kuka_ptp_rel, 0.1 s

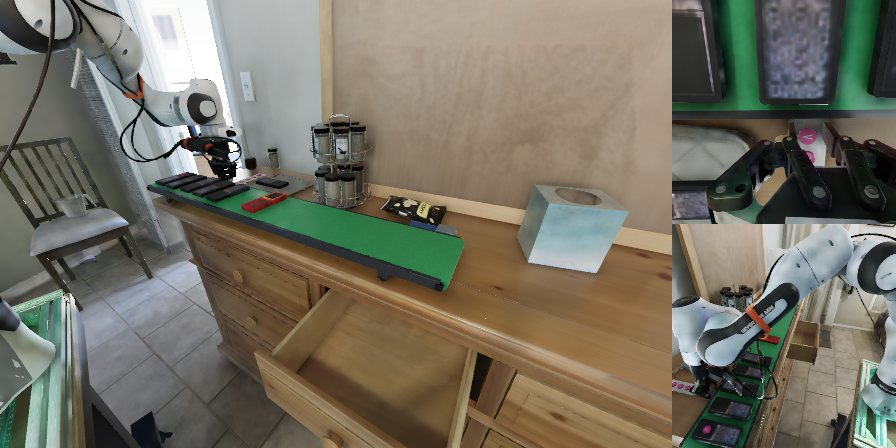R joints 27 36 6 -92 -5 128 22, 586 373 16, 0 0 -100, -24 97 0, 34. Camera 250 -611 335, 59 66 -47, 73 -68 -4

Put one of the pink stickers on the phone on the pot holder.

PTP_REL {A1 -0.04, A2 -0.11, A3 0.04, A4 -0.22, A5 -0.02, A6 0.25, A7 -0.16}
GRIP(0.0)
